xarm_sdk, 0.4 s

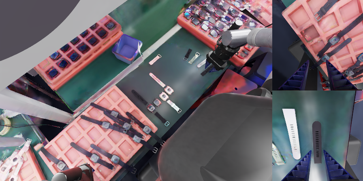R 173 -588 17, 0 0 -100, -99 10 0, 31. L 207 249 167, 0 0 -100, 87 -49 -1, 44. Camera 176 39 862, 24 -23 -94, -70 -71 0
right.set_servo_cartesian([173.0, -588.5, 17.1, 180.0, 0.3, -95.9])
right.set_gripper_position(259)
left.set_servo_cartesian([206.6, 249.1, 166.6, -179.7, -0.1, 61.0])
left.set_gripper_position(361)

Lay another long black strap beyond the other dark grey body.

right.set_servo_cartesian([173.9, -589.5, 11.3, 180.0, 0.2, -95.5])
right.set_gripper_position(0)
left.set_servo_cartesian([206.6, 249.1, 166.6, -179.7, 0.0, 61.0])
left.set_gripper_position(358)
